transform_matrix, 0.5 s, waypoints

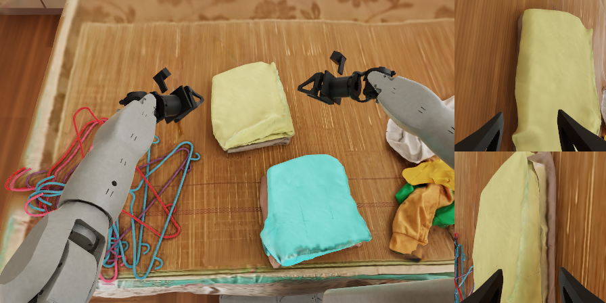R 689 -45 113, 40 64 -65, 2 -72 -69, 50. L 665 291 107, 45 -62 -65, 5 -71 71, 49. Base. Head 0 65. Camera 136 257 914, 41 -6 -91, -7 -100 3
right matrix: 0.915 0.019 0.403 0.689 -0.268 -0.719 0.641 -0.045 0.302 -0.695 -0.653 0.113; gripper: 0.050
left matrix: 0.893 0.050 0.448 0.665 0.349 -0.705 -0.617 0.291 0.285 0.707 -0.647 0.107; gripper: 0.049
base: 0.000 0.000 0.000
head: 0.000 1.138

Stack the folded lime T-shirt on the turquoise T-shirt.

right matrix: 0.919 0.032 0.393 0.711 -0.260 -0.701 0.664 0.015 0.297 -0.712 -0.636 0.082
left matrix: 0.900 0.040 0.434 0.690 0.337 -0.696 -0.635 0.237 0.277 0.717 -0.640 0.068; gripper: 0.050
head: 0.000 1.139
